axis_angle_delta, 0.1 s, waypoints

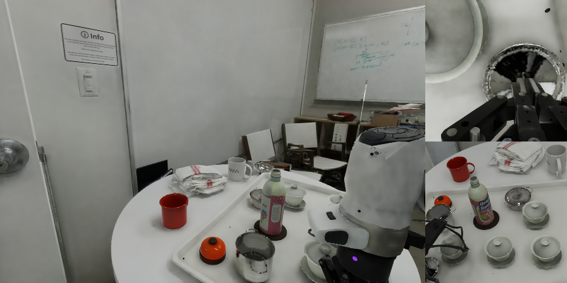R 406 230 34, -1 0 -100, -96 27 1, 3. Camera 425 611 435, 61 -75 -26, -77 -64 2

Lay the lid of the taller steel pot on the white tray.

position: 0.3 -0.1 -0.1; rotation: 0.27 -0.96 0.04 0.7; gripper: 0.0
